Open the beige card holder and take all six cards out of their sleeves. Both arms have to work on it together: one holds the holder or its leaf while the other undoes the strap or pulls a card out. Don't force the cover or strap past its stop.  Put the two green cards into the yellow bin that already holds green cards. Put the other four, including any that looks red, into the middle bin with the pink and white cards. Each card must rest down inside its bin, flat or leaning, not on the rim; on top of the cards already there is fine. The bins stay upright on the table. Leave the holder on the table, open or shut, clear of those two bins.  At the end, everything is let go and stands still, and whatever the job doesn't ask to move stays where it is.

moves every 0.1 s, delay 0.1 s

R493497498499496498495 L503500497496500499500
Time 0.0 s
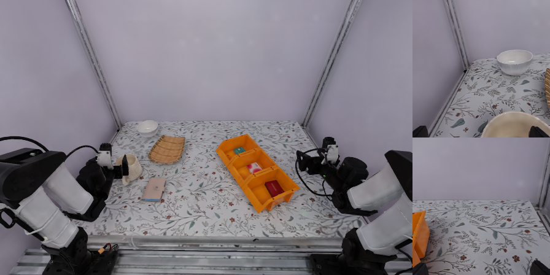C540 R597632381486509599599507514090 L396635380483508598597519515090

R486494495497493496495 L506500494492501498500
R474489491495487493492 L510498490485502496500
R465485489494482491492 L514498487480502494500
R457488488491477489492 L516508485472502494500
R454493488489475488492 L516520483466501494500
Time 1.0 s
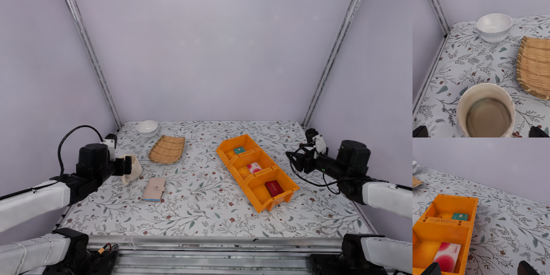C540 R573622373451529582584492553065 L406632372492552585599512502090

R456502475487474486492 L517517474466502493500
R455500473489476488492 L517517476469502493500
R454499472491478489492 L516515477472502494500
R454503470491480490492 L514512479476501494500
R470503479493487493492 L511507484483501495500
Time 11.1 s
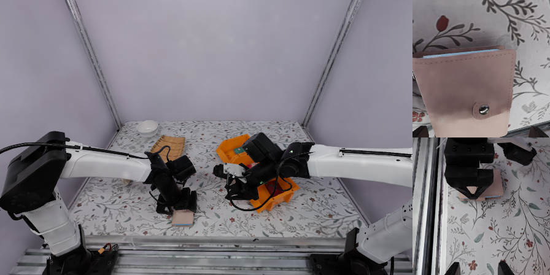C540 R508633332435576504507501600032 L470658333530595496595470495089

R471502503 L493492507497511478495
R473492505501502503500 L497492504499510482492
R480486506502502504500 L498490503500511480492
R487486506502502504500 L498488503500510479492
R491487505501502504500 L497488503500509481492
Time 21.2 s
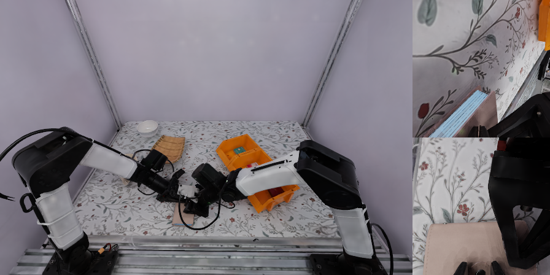C540 R472662335433574505508500600019 L472662343577562481559421483000

R505509499500500497507 L495511494497500506500
R505509499 L494511494497500506500
R505509499 L494511494497500506500
R505509499 L495510495497499505500
R505509499 L495510495497499505500
R505509499 L495510495497499505500
R505509499 L495511495497500506500
R505509499 L494511494497500506500
R505509499 L495510494497500506500
R505509499 L495510495498499505500
R505509499 L495510495498499505500
R505509499 L495510495497499505500
R505509499 L494511494497499506500
R504505499 L494511494497500506500
R504501499 L494511494497500506500
R503498499 L495511495497499506500
R503494499 L495510495497499505500
R502492499 L495510495498499505500
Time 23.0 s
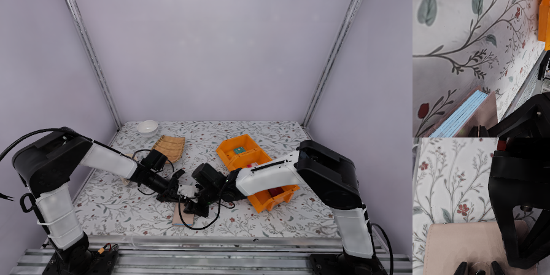C540 R472662335433574505508501600019 L472662343577562481559421483000

R501489499 L495510495498500505500
R502487499 L494511494497500506500
R503485499 L494511494497499506500
R503485499 L494511495497499506500
R503485499 L495510495498499506500
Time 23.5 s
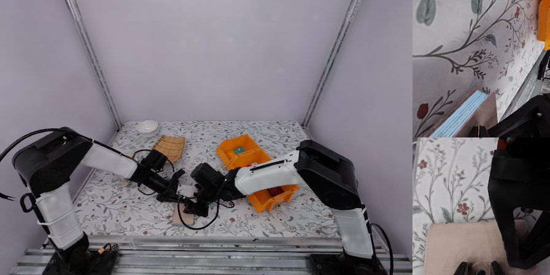C540 R472662335434575505509501600019 L472662343577561481559421483000

R503485499 L494510495498499506500
R502485499 L495510495498499506500
R502485499 L494510495498499506500
R502486499 L494510496498499506500
R501486500 L493510496497499506500
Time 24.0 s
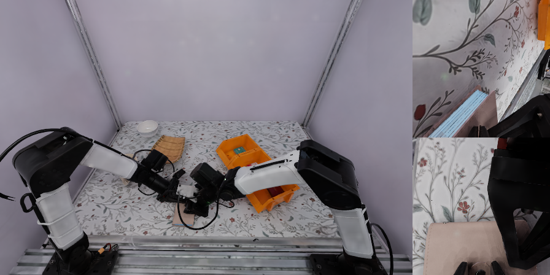C540 R473662334436577505509501600019 L473661343577561481559421482000

R500486501 L493510497497499505500
R498487502501500503500 L491510498497498505500
R496487502501499504500 L491509499497498506500
R496489502501499504500 L491510499498497506500
R495490502501499504500 L490510500498497506500
